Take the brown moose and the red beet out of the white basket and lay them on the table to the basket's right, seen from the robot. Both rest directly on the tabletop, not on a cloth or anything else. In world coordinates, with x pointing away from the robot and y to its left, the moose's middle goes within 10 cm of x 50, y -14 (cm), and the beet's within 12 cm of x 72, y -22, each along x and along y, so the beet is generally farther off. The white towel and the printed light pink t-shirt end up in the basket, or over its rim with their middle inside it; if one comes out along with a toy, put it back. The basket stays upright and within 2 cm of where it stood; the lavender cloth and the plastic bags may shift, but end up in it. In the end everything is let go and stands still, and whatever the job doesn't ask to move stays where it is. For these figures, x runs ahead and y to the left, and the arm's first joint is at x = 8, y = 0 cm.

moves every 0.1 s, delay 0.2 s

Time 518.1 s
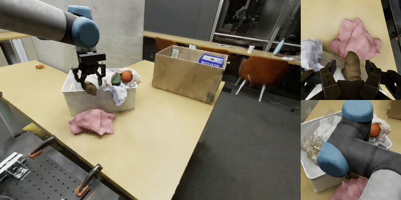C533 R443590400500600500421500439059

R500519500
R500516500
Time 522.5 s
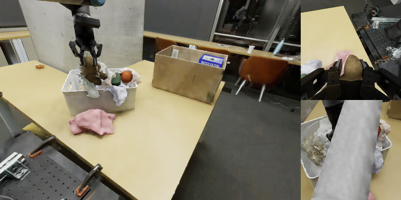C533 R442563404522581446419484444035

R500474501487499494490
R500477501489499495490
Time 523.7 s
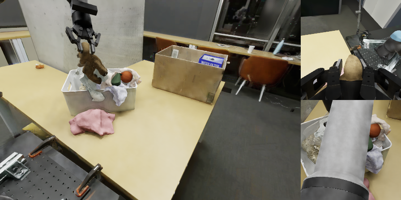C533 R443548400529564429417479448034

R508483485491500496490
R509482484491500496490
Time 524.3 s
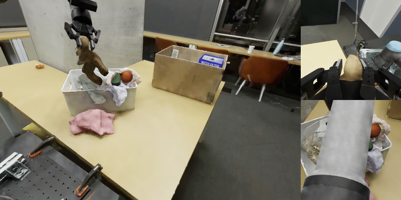C533 R445542395531555423417477450034

R511485483490500495490
R511485483490500495490
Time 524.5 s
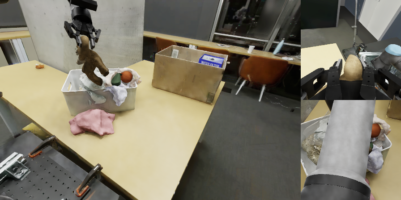C533 R446541393532552421416477451034

R509488487492500496490
R507491491495500497490
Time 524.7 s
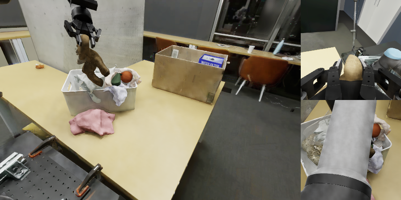C533 R448539391533548419416476452034

R504495496497500498490
R503497498
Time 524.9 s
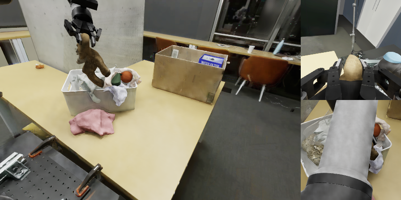C533 R449537389534544417415476453034

R502498500
R501499500
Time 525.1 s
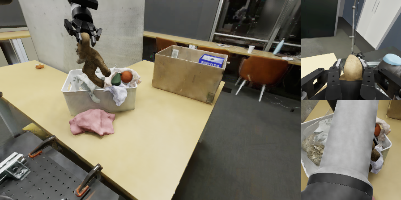C533 R449537388534542416415476453034

R501499501
hold
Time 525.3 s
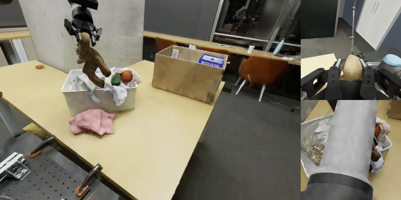C533 R449537388535542416415476453034

hold
hold
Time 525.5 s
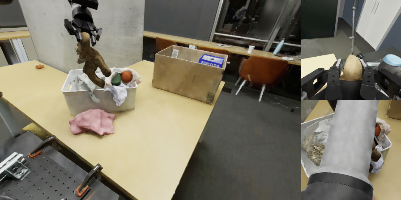C533 R450536388535542416415476453034

hold
hold
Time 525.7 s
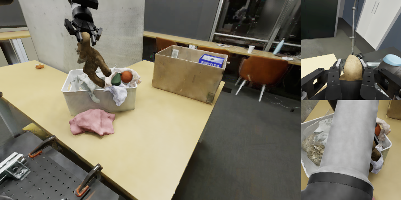C533 R450536388535542416415476453034

hold
R501503499500500501490
R506509496501503504490
R512520491502506508490
R520533484504510512490
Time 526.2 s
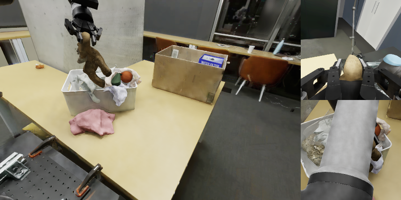C533 R450537388535542416415476453034

R528547477506515517490
R535560471509518522490
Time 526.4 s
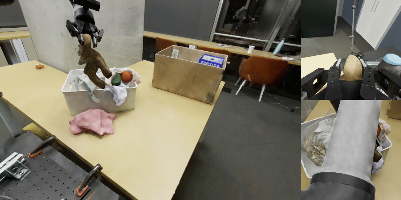C533 R451539388532543416415474455034

R540572465513521526490
R545583459518523529490
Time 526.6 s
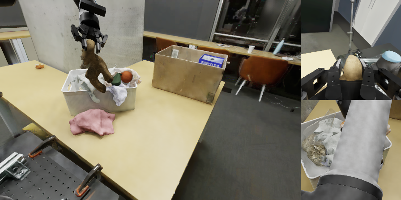C533 R454544385524547415414470459034

R547592455523524531490
R549599451528524532490
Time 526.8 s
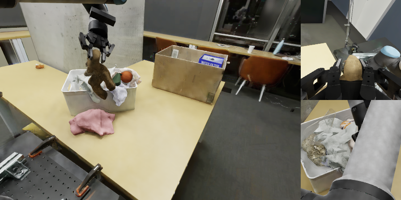C533 R459552382512552415414462465034

R549603448534523530490
R549605446539522528490
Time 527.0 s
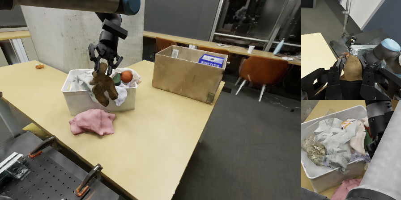C533 R465563376496559420417454470034

R548604445544520523490
R546601444547517518490
